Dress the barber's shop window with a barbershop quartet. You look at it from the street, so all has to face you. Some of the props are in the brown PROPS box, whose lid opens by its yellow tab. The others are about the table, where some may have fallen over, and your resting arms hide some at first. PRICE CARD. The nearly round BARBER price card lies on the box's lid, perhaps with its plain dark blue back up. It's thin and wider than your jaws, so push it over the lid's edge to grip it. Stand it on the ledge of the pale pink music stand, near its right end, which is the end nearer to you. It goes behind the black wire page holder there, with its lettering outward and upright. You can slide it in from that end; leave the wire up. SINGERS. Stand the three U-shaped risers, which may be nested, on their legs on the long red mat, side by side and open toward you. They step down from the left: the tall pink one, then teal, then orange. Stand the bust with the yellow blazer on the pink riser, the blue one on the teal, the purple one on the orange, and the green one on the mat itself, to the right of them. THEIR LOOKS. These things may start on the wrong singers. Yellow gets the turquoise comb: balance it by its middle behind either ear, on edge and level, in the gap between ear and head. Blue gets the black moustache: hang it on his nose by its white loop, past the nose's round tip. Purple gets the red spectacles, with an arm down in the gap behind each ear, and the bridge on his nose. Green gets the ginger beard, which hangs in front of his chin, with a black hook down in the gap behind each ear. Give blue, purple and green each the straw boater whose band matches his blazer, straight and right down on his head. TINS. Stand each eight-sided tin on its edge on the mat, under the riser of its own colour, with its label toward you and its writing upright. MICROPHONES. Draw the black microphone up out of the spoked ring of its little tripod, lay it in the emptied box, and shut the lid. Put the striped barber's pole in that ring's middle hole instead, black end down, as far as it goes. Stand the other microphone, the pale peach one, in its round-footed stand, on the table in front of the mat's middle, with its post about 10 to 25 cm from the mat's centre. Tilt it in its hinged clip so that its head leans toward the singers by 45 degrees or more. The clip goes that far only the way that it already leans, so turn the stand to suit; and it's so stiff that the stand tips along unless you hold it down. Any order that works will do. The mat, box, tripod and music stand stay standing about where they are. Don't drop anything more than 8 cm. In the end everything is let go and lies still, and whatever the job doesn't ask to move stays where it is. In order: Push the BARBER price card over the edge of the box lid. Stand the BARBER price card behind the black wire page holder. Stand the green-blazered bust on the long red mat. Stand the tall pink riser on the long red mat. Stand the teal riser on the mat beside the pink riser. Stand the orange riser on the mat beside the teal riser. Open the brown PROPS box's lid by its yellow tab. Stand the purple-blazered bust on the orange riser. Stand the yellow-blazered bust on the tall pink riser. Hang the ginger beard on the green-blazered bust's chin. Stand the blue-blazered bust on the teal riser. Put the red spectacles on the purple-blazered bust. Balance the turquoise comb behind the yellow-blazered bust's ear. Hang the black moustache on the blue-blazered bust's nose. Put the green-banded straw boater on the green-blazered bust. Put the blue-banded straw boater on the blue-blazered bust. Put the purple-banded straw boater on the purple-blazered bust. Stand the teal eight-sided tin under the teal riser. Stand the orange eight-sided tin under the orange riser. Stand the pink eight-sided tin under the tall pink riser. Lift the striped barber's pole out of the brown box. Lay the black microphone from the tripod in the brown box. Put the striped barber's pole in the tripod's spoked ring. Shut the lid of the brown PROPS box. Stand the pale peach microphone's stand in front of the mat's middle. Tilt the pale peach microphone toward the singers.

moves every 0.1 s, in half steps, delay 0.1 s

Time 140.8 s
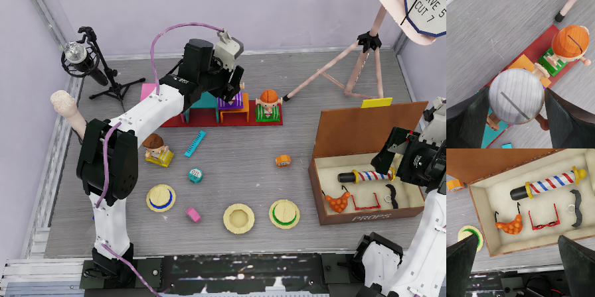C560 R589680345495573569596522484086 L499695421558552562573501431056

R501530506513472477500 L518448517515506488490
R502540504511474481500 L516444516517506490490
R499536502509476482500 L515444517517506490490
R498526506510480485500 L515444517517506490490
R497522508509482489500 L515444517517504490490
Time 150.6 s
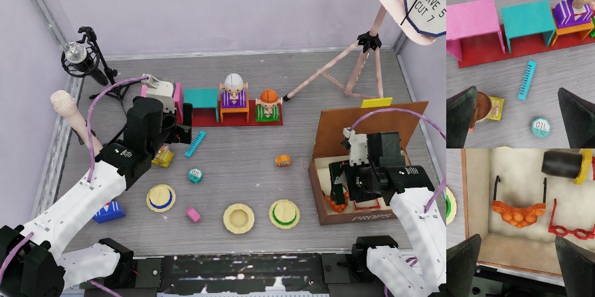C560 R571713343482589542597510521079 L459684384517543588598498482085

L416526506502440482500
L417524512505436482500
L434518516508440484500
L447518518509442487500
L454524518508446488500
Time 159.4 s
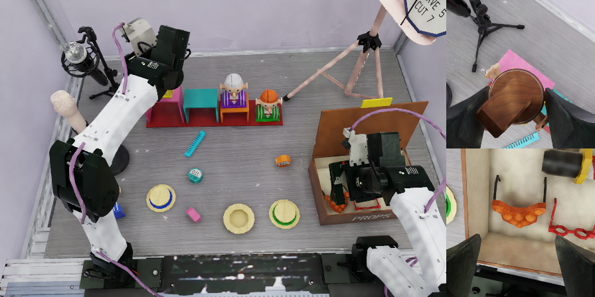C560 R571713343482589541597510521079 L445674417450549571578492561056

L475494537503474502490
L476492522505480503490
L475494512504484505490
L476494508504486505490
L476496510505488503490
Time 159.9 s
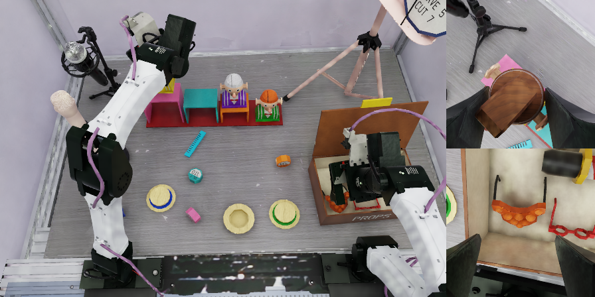C560 R571713343482589541597510521079 L445676421445551567575493566056

L478500512505488503490
L479502510504488505490
L481506511504490505490
L481502511504490505490
L482494509507490504490
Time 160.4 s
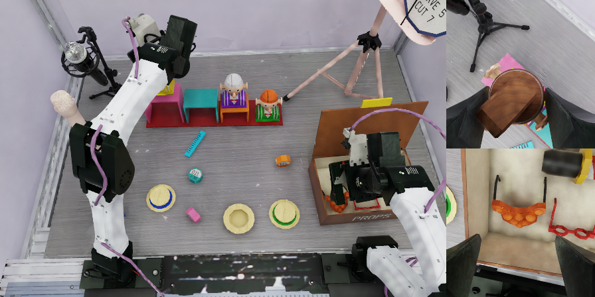C560 R571713343482589541597510521079 L445679422444552565574496567056

L480488508507490504490
L480486508508490503490
L480486508508490503490
L480486508508490503490
L481486507507492504490
L487488506505494503490
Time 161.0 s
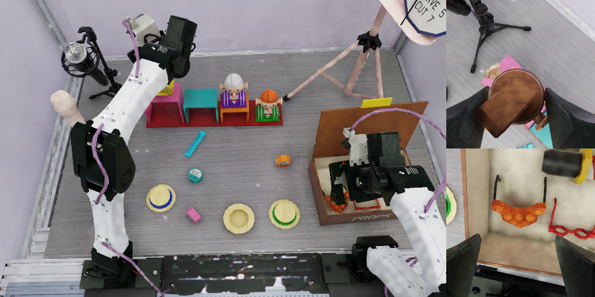C560 R571713343482589541597510521079 L443679423442550564572495569056

L493492503503496502490
L501494503
hold
hold
L503504499
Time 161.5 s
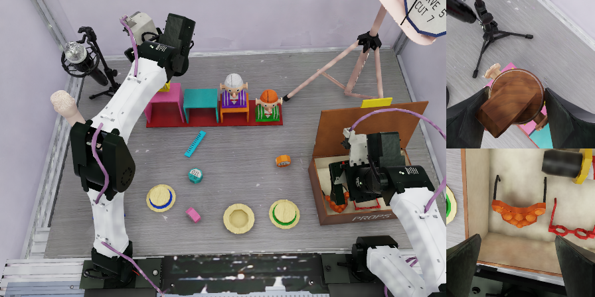C560 R571713343482589541597510521079 L442677423440548564571495570056

L503504499
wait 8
L506514502497502501490
L511524502494502501490
L511530505493502503490
L509534504493502503490
L508528503493502503490
L506520502
L506520502494502501490
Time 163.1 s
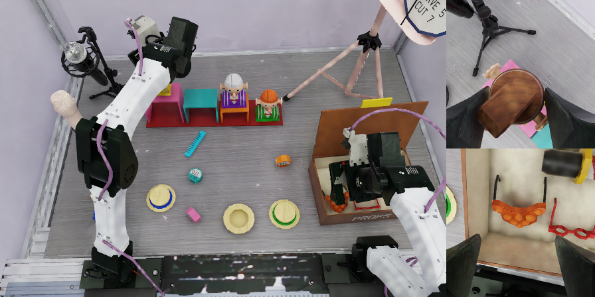C560 R571713343482589541597510521079 L442682424439550562571498571056

L507522500
L509526501493502503490
L507518500
L507512500
L507506497
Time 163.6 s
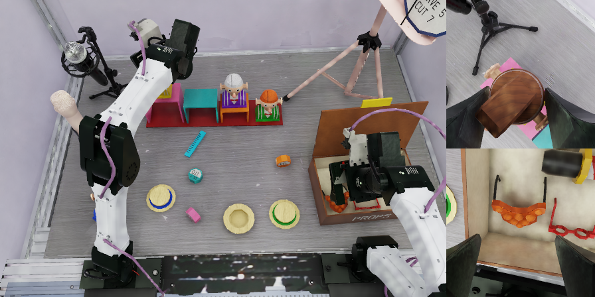C560 R571713343482589541597510521079 L443686425439551560571501571056

L507500497
L507500497
L507500497
L507500497
L505500496
L504500498
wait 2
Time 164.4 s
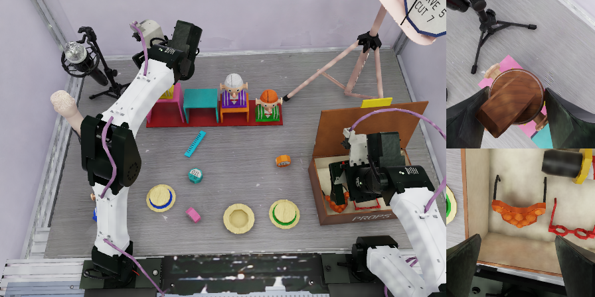C560 R571713343482589541597510521079 L444686424439551561571501570056

hold
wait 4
R496518509 L498500499500500500531
R492534519503500499500 L498500499500500500531
R492534519 L499500497500500500529
R491534525507500500500
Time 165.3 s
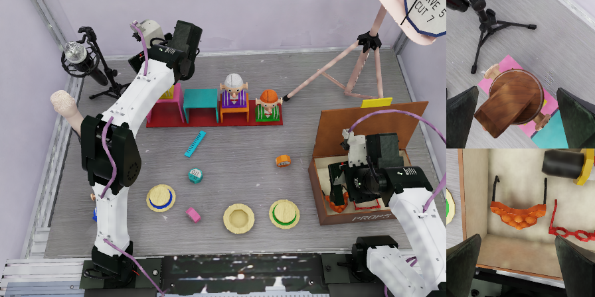C560 R571717342482590540597510522079 L444686424439551561571501570086

R492524530509502501500
R493524532509502501500
R494514527509502501500
R493512524509502501500
R493512522509502501500
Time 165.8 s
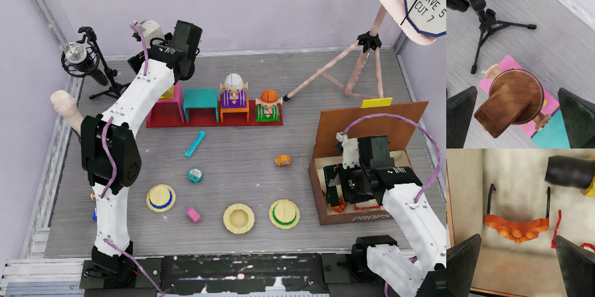C560 R570722345482590540597510521079 L444686424439551561571501570086

R494514520506500502500
R494516516
R494516516506502502500
R494514516506502502500
R494510516506500502500
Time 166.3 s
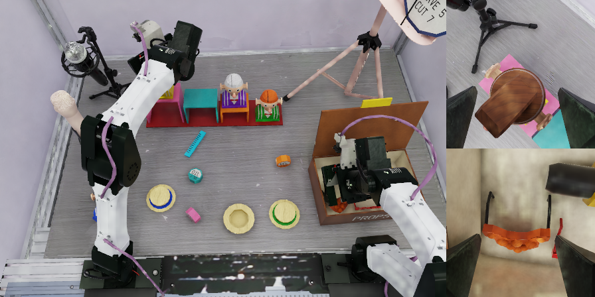C560 R570725346482590540597510521079 L444686424439551561571502570086

R494504516506500502500
R496500514506500502500
R496500509
R494500508
R496500507
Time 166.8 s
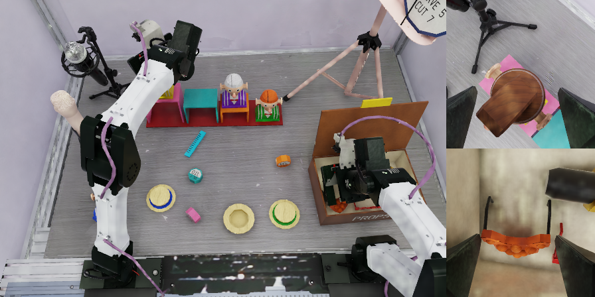C560 R570726347482589541597510521079 L444686424439551561571501570086

R496500507
R497498505
hold
hold
hold
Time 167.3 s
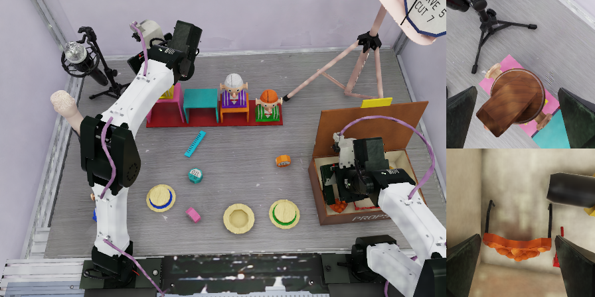C560 R569726348482589542597510522079 L444686424439551561571501570086

hold
R500500500500500500460
R501500498500500500460
R500500500500500500460
R501500498500500500460
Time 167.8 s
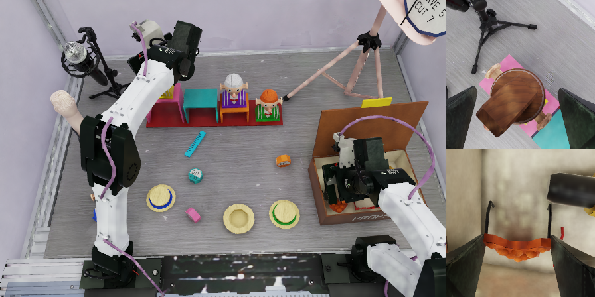C560 R569726348482589542597510521068 L444686424439551561571501570086

R500500500500500500460
R500500500500500500460
L497472493507500497500
L494442487513500494500
L494430484516500494500
R501488498 L491412474515504488500
R502478497 L489412466511506488500
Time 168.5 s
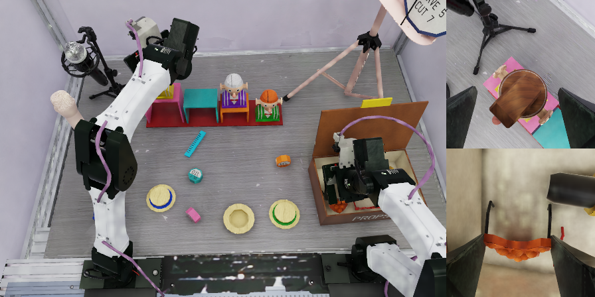C560 R569726348482589542597510521068 L443677422441549564571495570086

R502468497 L489422459503508488500
R503432495 L491430431490518486500
R505398496501502498490 L489434408480526484500
R503380507511506498490 L485448396475530483500
R501384510515510496490 L484462395474530485500
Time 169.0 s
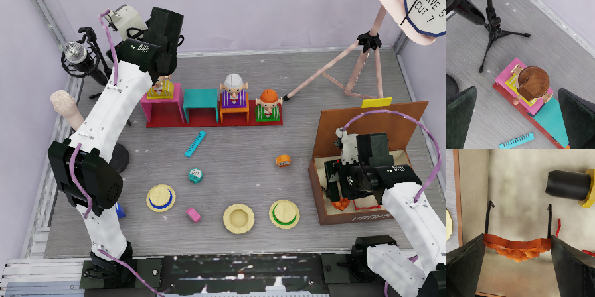C560 R569714349482587546597509521068 L440660411449551569575487565086

R497400505516514494490 L486484399470530487500
R498434499506512494490 L496514430471526493500
R499432504512516493490 L497536433467526495500
R498424511519518493490 L493548428466526497500
R492406516527518492490 L485546415466526497500
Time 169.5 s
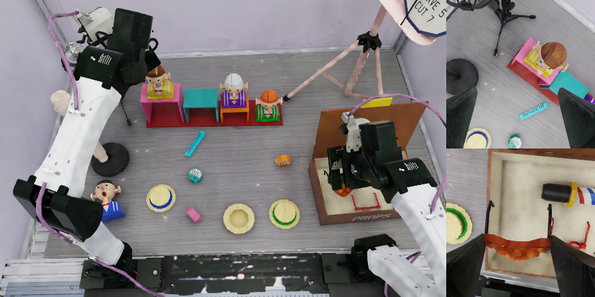C560 R567701350486583555598504518068 L436656395460560569581488557086

R484400520534516492490 L479540409470526494500
R483404522536518490490 L478540411473526494500
R481416521536518490490 L480550415472526495500
R495438518526518491490 L493546445476522496500
R494442520529518493490 L496554452476522496500
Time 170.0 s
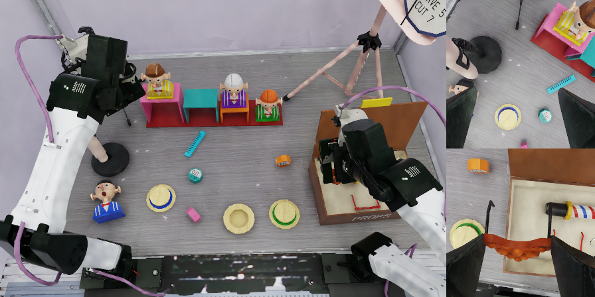C560 R560688352489572569598498519068 L429660379466567566585493551086

R489442524531516494490 L495562451476520496500
R472434527538512494490 L485574439476522496500
R477440528533510498490 L492548458484518494500
R475440534537512498490 L495544465487518494500
R468446537539510500490 L497550469487520494500
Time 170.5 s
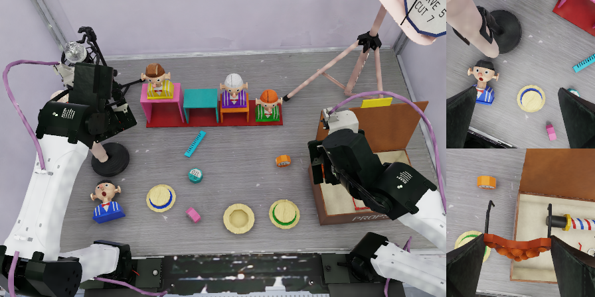C560 R555682353492561579598490517068 L424669367471574560589498546086

R452448535542506499490 L489574459482520495500
R464458532533506501490 L496556471486518493500
R467474535532508500490 L495550475490518493500
R464486536532506500490 L496552478491518492500
R448494538534500499490 L489572466486518493500
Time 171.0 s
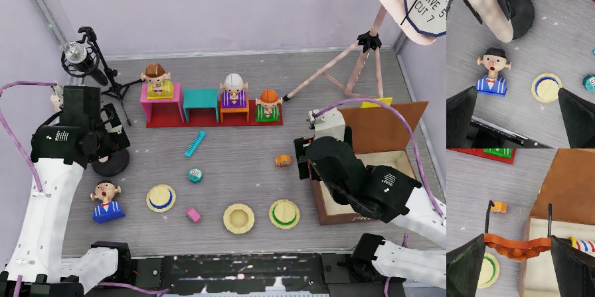C560 R546678356491547588597487518068 L419680358473579556591501542086

R458488530529500500490 L496554478488518492500
R464488536528500502490 L498554482491520492500
R464490539527500503490 L497558483491520492500
R458496541528498505490 L490576472488520492500
R466494533523498501490 L497554483491518492500
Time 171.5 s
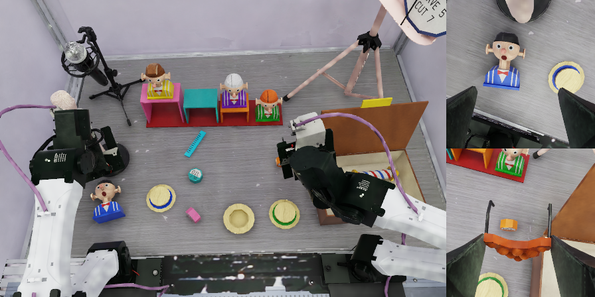C560 R538682360487538591597484521068 L415690350476583551592503539086

R467496538521498504490 L499554487494520491500
R469494542522498507490 L499558487494520491500
R468504548522498510490 L494576477492520490500
R474504538517498507490 L498556484492518490500
R470506548517496511490 L501556491495520489500
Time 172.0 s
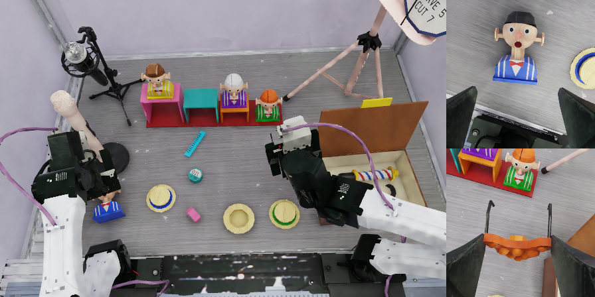C560 R532687365484530594596482522068 L411703342478586546593504536086

R467506557517494514490 L502560497497522491500
R467510560516496516490 L500568493497518491500
R470522566513496516490 L506562499498518489500
R470516574514494522490 L510546514504516491500
R474514581517496526490 L514540522506516492500
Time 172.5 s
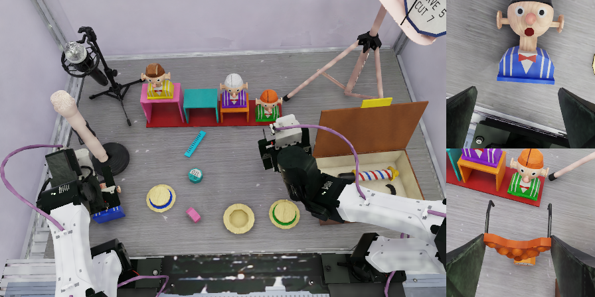C560 R529694374483526595597486521068 L409714337481589542595504532086

R481516586514498526490 L514528522506512492500
R481514586514498526490 L515514520506510492500
R484508588514500529490 L513502521506510492500
R483490565514498526490 L515502517504510491500
R481482564514500526490 L515504513501508491500
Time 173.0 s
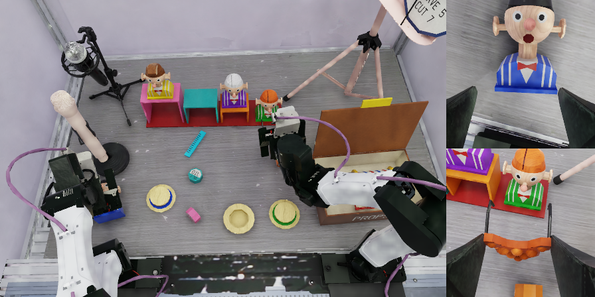C560 R529707388484525596598493518068 L409718338482588545595504530086

R478470562514500526490 L517504511501508491500
R482474567513502523490 L513502509501508491500
R488484562509504518490 L512502508500506493500
R490482551509502516490 L507502504499504494500
R485478543510502514490 L503500502
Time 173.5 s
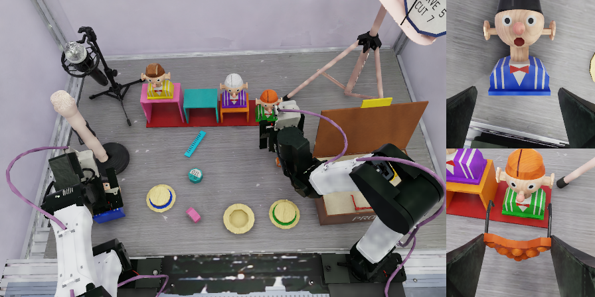C560 R529711396485524596599500516068 L410718339486588546596501527086

R485478540509500511490
R484480538508500510490 L497496501
R487482537507500507490 L497496501
R488482535507502507490 L497496501
R489484534507502507490 L497496501
